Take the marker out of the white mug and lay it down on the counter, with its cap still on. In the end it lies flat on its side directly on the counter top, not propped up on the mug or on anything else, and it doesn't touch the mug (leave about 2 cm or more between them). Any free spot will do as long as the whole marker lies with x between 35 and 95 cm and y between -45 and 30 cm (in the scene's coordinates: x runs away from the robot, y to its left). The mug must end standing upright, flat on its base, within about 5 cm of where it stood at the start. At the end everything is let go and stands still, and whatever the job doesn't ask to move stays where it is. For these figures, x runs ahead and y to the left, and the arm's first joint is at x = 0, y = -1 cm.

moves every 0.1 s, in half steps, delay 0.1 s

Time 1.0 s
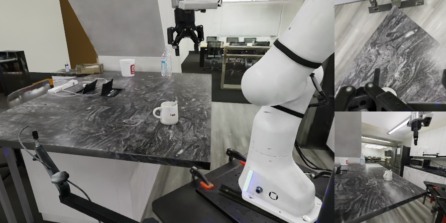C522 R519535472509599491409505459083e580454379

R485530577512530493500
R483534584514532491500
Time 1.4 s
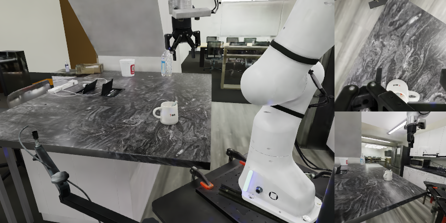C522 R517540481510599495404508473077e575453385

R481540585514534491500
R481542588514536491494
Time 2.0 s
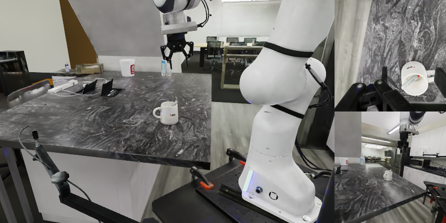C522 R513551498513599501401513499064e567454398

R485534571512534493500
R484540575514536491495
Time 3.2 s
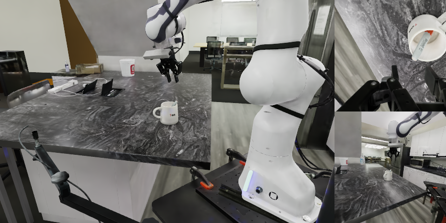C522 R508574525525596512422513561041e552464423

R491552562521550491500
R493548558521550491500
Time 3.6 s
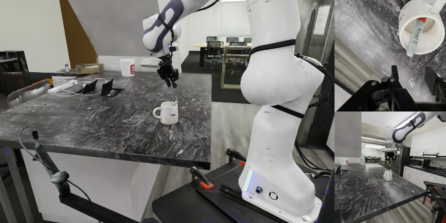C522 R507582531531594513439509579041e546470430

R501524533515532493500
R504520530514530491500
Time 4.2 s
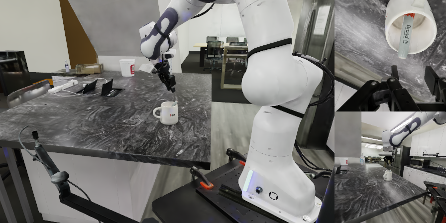C522 R507588536534593514454503589041e542475434

R506512513509522492500
R507512515508522491500
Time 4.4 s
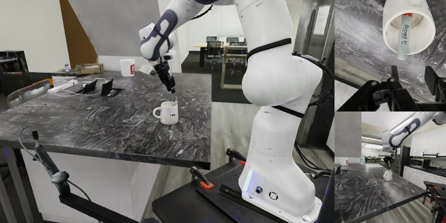C522 R507589536535592514459502591041e541476435

R506508513507518492500
R504502512505512493500
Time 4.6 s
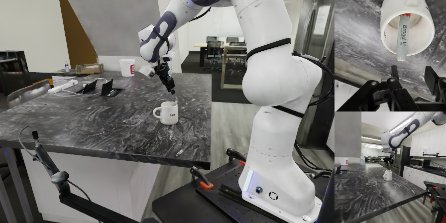C522 R507590537537592514463501593041e540477435

R505498509502506493500
R505494506502504493500
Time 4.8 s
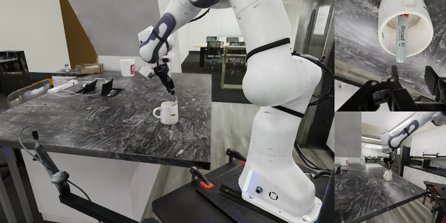C522 R507591537537592514464500593041e540478436

R507492505502504493500
R507492505502504493500
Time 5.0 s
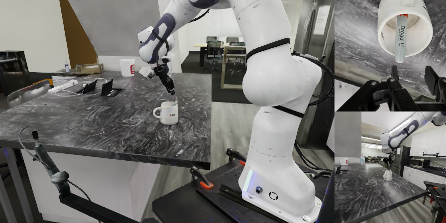C522 R507591537538592514465500594041e539478436

R504494505
R503498503
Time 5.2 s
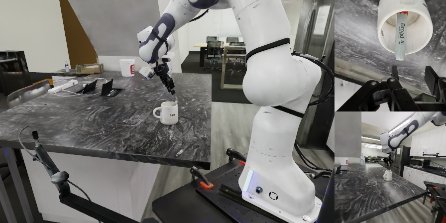C522 R508590537539591514466500594041e539478436

hold
hold
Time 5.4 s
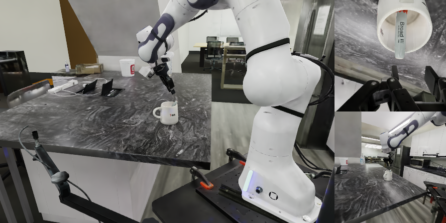C522 R508590538540591514466500594041e539479436

hold
hold
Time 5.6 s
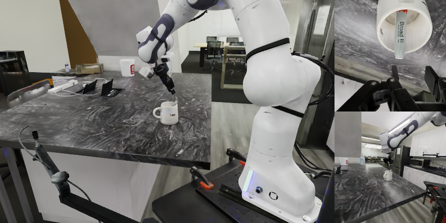C522 R508590538540590514466500594041e538479436

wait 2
R512518496498510501500
R525536493498518501500
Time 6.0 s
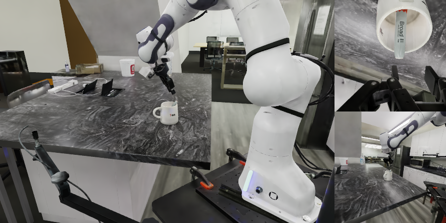C522 R508590538541590514467500594041e538479436

R528540493498520501500
R522548492500514503500
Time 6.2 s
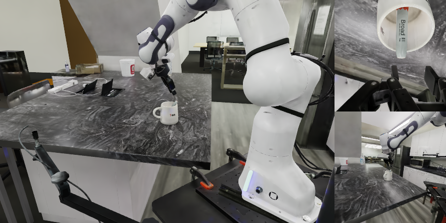C522 R511593538542590512471500596041e538480437

R514546491498508504500
R508542494498504507500
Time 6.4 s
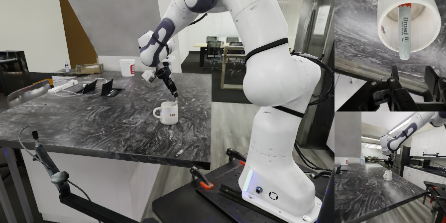C522 R513596537544589511474501597041e537481438

R503536495499502508500
R502530496499502508500
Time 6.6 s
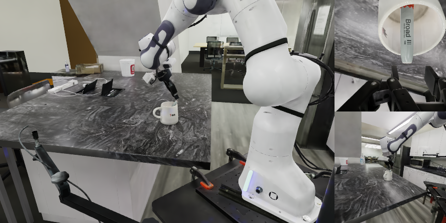C522 R513598537544589511474501597041e537482439

R502526496499502508500
R501526494499502508500
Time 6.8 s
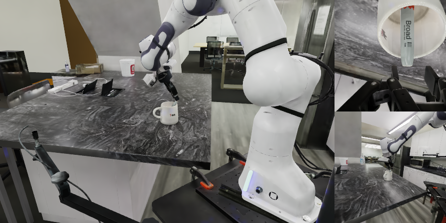C522 R513599538544589511475501597041e537483439

R501528494499500508500
R501524494499500508500
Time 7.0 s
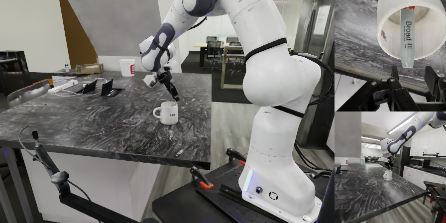C522 R514601538544589511475501597041e537483439

R501522494499500508500
R499520496499502508500
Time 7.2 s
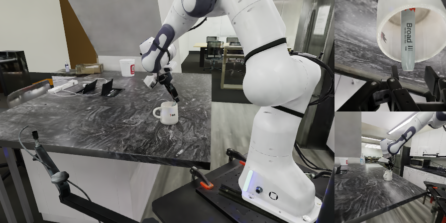C522 R514602538544589511474501597041e537484440

R498516494501502507500
R498514494501502507500
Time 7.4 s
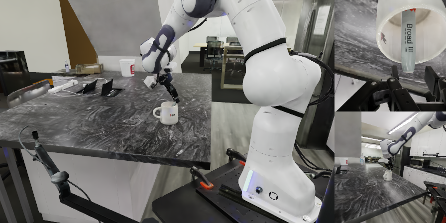C522 R514602538544589510475501597041e537484440

R498512494499500508500
R498510494499500508500
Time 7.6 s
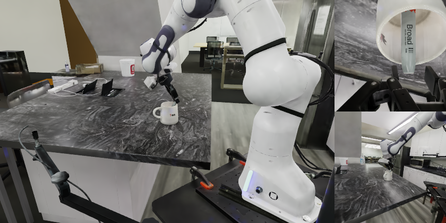C522 R514603538544589510475501597041e536484440

R498508494499500508500
R499508493499500506500
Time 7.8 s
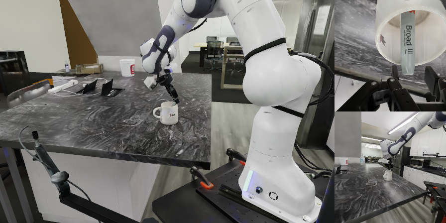C522 R514604538543590511475500597041e537484440

R499502493
R499498493
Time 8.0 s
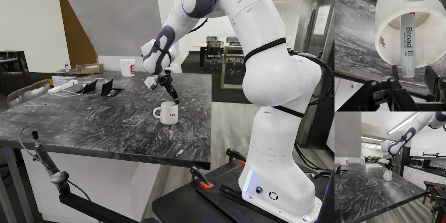C522 R514604538542590511475500597041e537484440

R498496494
R499494496
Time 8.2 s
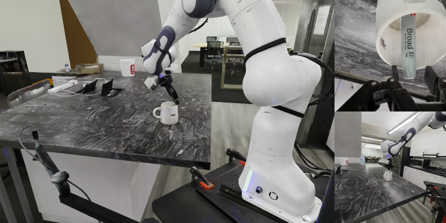C522 R514605537541590511475500597041e537484440

R499494496
R500496497
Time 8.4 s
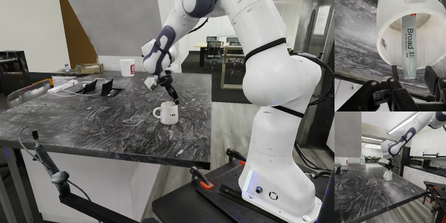C522 R514604537541591511475500597041e537483440

hold
hold
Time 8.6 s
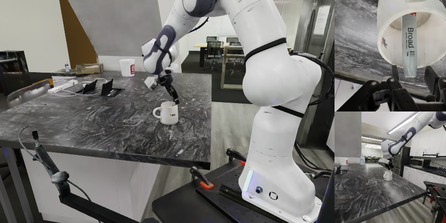C522 R514604537541591511475500597041e537483440

hold
hold
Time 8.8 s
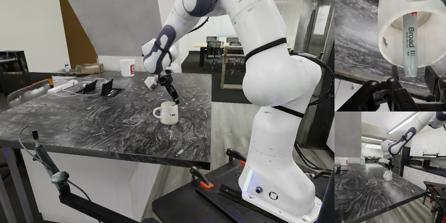C522 R514604537541591511475500597041e537483440

hold
R497500500500500500460
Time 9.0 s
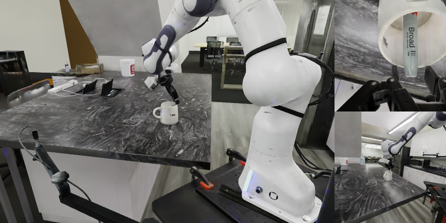C522 R514604537541591511475500597041e537483440

R498500501500500500460
R498500501500500500462
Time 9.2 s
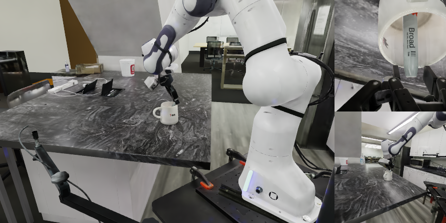C522 R514604537541591511475500597028e537483440

R500500500500500500472
R500500500500500500481
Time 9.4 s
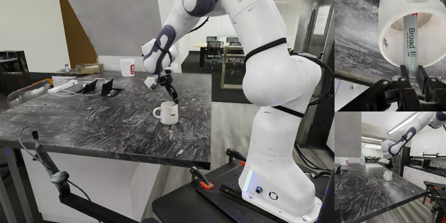C522 R514604537541591511475500597018e537483440

R500500500500500500483
R500500500500500500483
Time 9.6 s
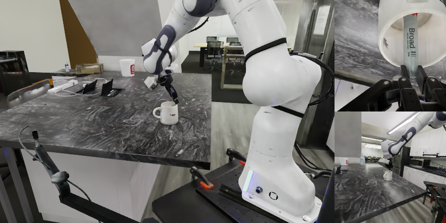C522 R514604537541591511475500597018e537483439

R500500500500500500483
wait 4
R507476502
R515452506498500501490
R529408507496500508490
R542374507494502512490
